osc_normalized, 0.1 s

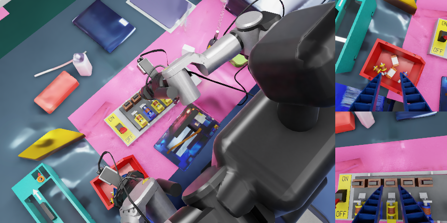R 431 23 123, 54 4 -84, -6 -99 -9, 30. L 241 340 147, 51 14 -85, 28 -96 0, 36. Camera 62 298 1150, 23 -24 -94, -73 -69 0

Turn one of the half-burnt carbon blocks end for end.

[0.014, 0.004, -0.027, 0.000, 0.000, 0.000, 0.42, 0.000, 0.000, 0.000, 0.000, 0.000, 0.000, 0.29]
